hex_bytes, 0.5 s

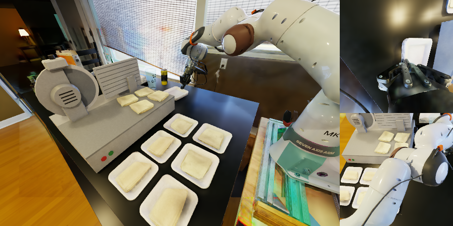R 85 430 920, -35 89 -31, -66 -47 -59, 7. Camera 473, -2 59 80, 100 4 0

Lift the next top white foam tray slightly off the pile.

7F885675C800800800EB7
